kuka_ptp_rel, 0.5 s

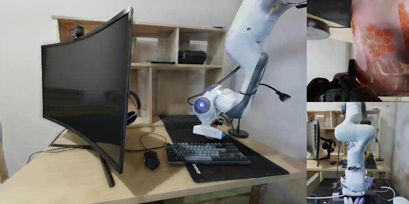R joints 10 36 -8 -114 -113 140 150, 691 -85 102, 64 -60 -48, 69 73 0, 66. Camera 20 398 367, 97 -16 -18, -17 -99 1

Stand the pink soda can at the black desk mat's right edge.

PTP_REL {A1 -0.18, A2 -3.04, A3 0.08, A4 -1.32, A5 1.39, A6 0.50, A7 -2.48}
GRIP(65.9)
